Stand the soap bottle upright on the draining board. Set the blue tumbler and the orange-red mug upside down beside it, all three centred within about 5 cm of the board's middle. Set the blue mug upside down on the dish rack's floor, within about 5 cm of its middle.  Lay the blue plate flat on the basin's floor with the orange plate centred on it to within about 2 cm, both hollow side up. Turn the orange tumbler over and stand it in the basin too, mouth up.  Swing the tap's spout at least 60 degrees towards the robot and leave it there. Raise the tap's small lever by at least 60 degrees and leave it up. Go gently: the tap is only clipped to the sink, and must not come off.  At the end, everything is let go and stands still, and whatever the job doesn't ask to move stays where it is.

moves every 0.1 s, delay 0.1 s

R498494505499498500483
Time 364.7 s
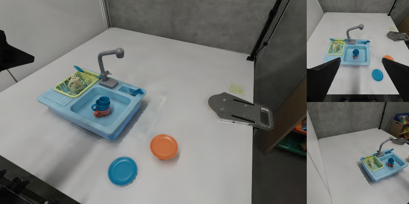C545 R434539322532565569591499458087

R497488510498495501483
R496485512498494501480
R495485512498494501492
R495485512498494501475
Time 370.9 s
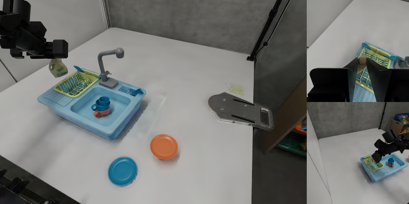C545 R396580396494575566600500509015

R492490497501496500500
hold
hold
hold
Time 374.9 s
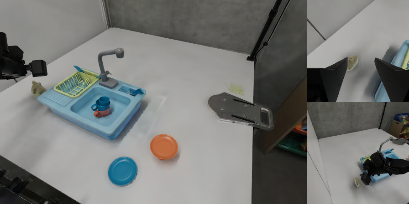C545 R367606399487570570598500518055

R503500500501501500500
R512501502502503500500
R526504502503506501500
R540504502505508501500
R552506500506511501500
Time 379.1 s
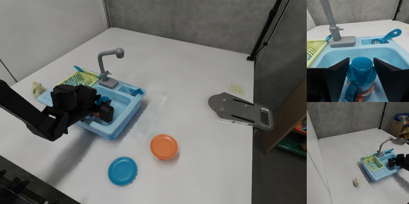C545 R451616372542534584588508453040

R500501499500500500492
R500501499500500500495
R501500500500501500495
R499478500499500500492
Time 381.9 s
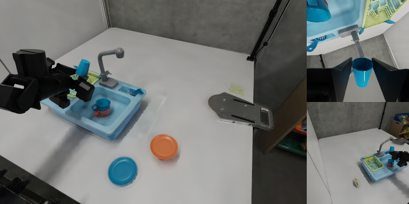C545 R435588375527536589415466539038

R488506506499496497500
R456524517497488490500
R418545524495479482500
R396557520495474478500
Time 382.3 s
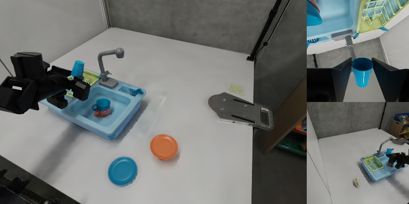C545 R424594379520536591408475530038

R401553509497475479500
R433537501498483486500
R472516499499493494500
R496502501
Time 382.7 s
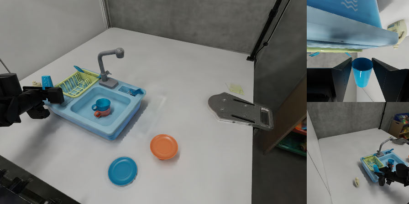C545 R391612381501538592400499501038

hold
hold
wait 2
R501506501500500500509
R500512501
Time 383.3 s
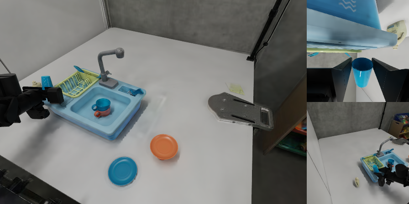C545 R391612382501538593400499501039

R499510500
R500504500
R500501500500500500514
R500501500500500500506
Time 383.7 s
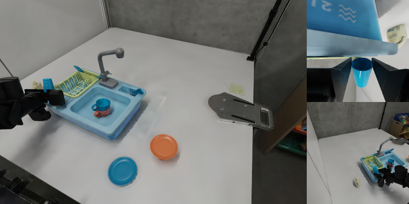C545 R391615382501538593400499501044

hold
R499500500500500500495
R500500500500500500505
hold
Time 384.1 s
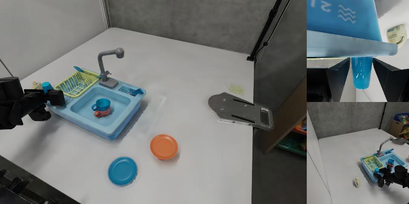C545 R391615382501538593400499501046

hold
hold
R500499500500500500507
R500498500500500500507
R500478495500500500505
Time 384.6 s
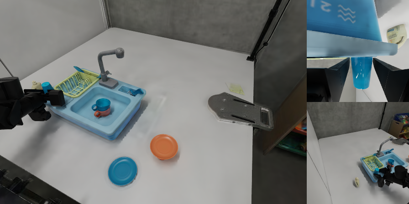C545 R391615382501538593400499501051

R500460489
R516454489495506502504
R532457490491513504505
R540457490489516505509
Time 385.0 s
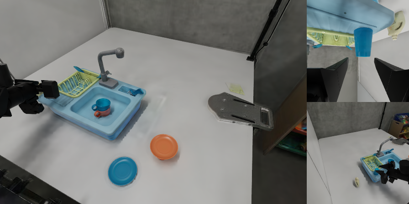C545 R396599378507544590400497509057

R539456490489516505505
R539456490489516505509
R539457489489516505506
R539457489489516505510
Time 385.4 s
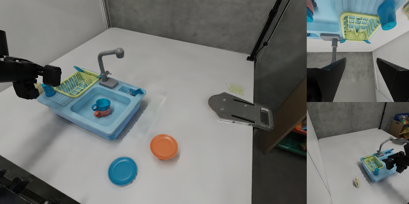C545 R410583376521556580405494529066

R539456489488516505505
R523474493493510503500
R508491497498504500500
R499503500
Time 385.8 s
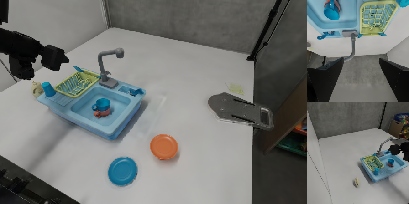C545 R422570373531566568412494546074

hold
hold
hold
hold
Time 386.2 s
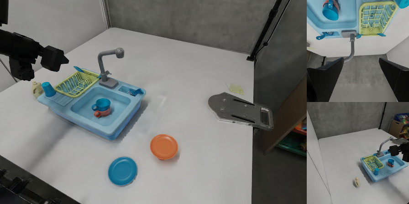C545 R421570373531566568412494546074

R508513501498502501500
R528545503495507502500
R551583500492514503500
R561606491489518503500
R555600482490517503500
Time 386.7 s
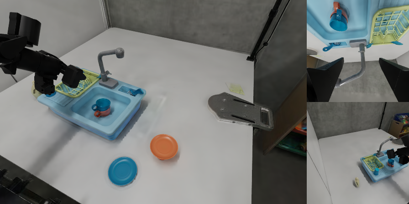C545 R435592372538572558418496557074

R536567483494511503500
R515529491498505501500
R503504499
R499499501
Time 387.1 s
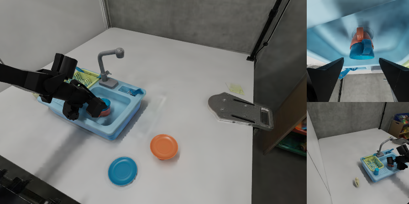C545 R447615366543577547427500568074

hold
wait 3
R503504503
R506507506
R507510508
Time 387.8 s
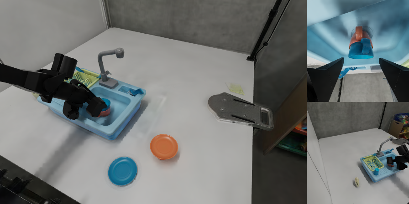C545 R448616367543577547427499568074

R507511507
R503507505500500500495
R501503502500500500495
R500500501500500500492
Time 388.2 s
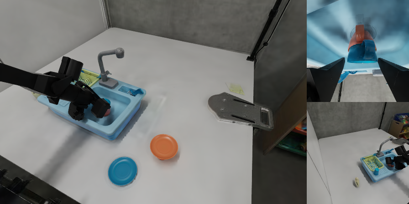C545 R450619369543577547427499568066

R501500500500500500492
R501500500500500500495
R500500500500500500492
R500501500500500501492
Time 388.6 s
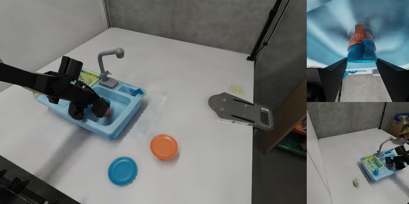C545 R450619369543577547427499568058

R500500500500500500492
R499500500500500500492
R499501499500500500495
R500501500500500500495
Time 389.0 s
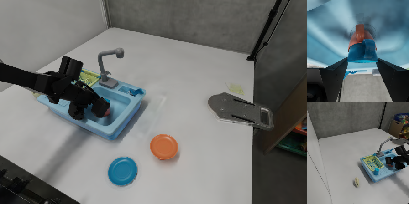C545 R450619369544577547427499568055

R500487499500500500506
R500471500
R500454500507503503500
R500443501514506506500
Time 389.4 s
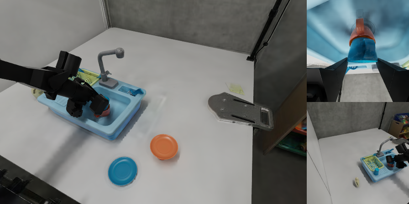C545 R450613369543577547427499569056

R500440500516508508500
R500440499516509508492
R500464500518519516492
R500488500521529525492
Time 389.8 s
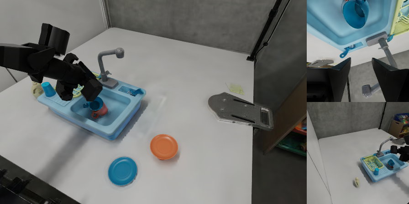C545 R450590370542570558438476575038

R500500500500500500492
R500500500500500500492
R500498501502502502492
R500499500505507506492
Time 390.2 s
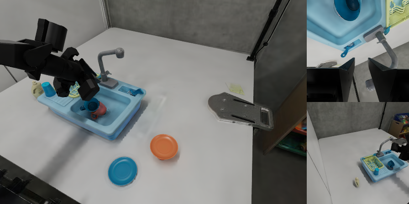C545 R450589370542570558457459580028

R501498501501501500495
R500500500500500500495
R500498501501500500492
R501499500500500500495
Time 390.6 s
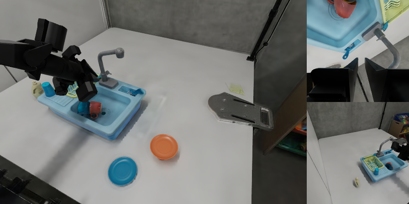C545 R450589370542570558455460580007

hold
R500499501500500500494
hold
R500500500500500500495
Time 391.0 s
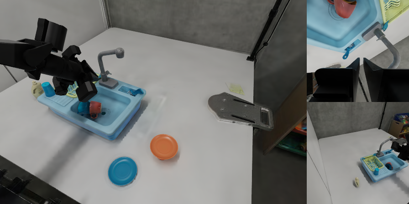C545 R450588370542570558455460580007

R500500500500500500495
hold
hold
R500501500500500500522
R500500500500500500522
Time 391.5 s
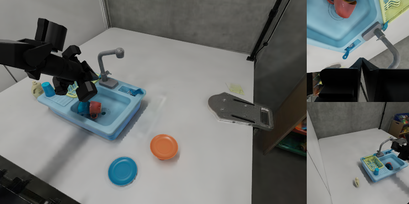C545 R450588370542570558455460580005

R500500500500500500518
hold
hold
hold
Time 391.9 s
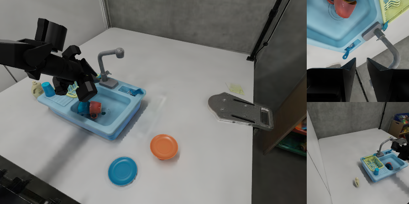C545 R450588370542570558455460580022

hold
hold
R500500500500500500522
R500500500500500500522
R500500500500500500511
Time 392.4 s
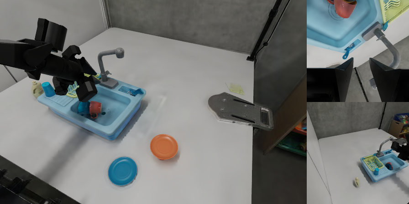C545 R450588370542570558455460580040

hold
hold
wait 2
R500500500510515513500
R501500500519529526500
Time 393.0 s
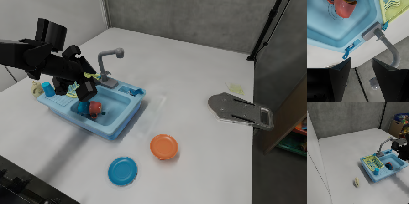C545 R450589370542569558458458580042

R500500500524536533500
R501500499523537533500
R500499500514522520500
R500499500505507507500
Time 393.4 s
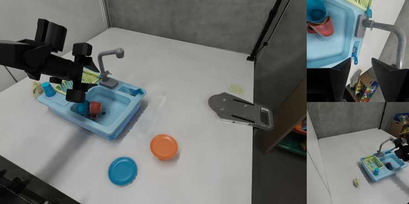C545 R450589370542569558524429567042

hold
hold
hold
hold
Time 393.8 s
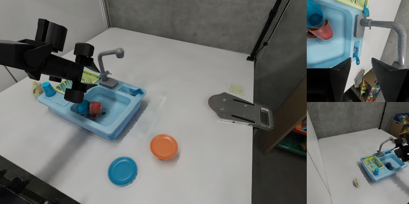C545 R450589370542569558522430568042

R476526504495500503500
R432573503485500509500
R418587498482500509500
R453550495489500505500
R492510498
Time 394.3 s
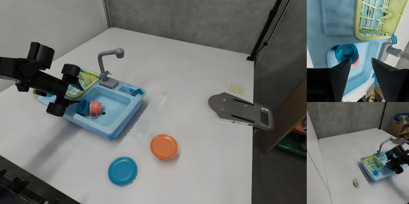C545 R426614369534583544527446580042

R504497501
hold
hold
hold
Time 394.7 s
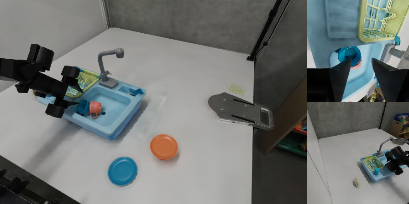C545 R427613369535582545528445579042

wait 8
R503504502500502500495
R506510505499504501495
R507510507500504501490
R507511506500505502490
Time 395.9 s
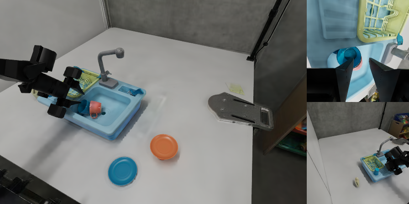C545 R429615370536583544530446578034

R506511507500503501490
R506512507500501500496
R505511506500500500492
R502506503500500500491
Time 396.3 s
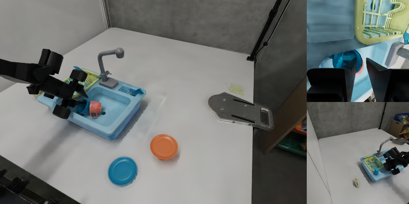C545 R431619372536583542534446577014

R501502501500500500495
R501500500500500500492
R501500500500500500496
hold
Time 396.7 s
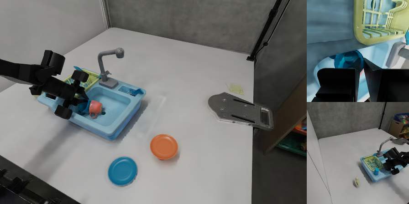C545 R432620373537583542534446577004

hold
R501497500497500506505
R501492500495499512500
R501488500494499516500
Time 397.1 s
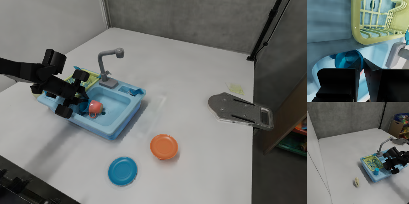C545 R432619373530587539537452579003

R500487499493500516500
R500484500492500517500
R499484499492500518500
R498469498494500515500
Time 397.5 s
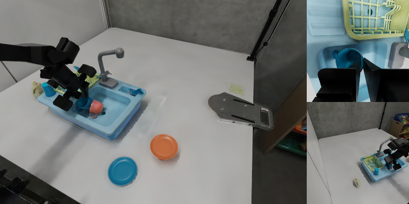C545 R432613373508595530547470583003

R498454499495500511500
R498467500498499506500
R500487500
R500502499
